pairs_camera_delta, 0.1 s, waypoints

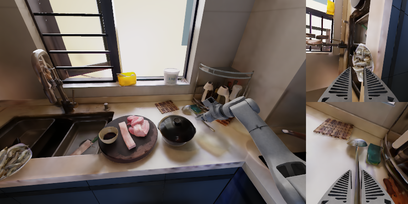R 318 108 866, -22 26 94, 85 -43 32, 29. L -628 262 406, -11 -10 99, 13 99 11, 33. Base. Camera 580, 1 -84 -54

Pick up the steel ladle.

R: position x=+0 y=-1 z=+0 rotation rx=+0.0 ry=+0.1 rz=-0.1 grip=-29 | L: position x=+0 y=-1 z=+0 rotation rx=-0.1 ry=+0.3 rz=+0.1 grip=+2 | base forward=+0 left=+0 turn_left=+0.0
